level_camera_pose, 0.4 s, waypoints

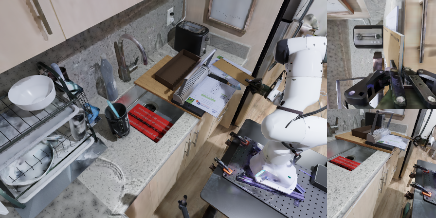R 559 918 1011, -68 0 73, -1 100 0, 8. Camera 1074, 0 77 64, 100 0 0
R640730503432500573499600500008

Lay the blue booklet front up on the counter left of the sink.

R640720502431501573501600499000
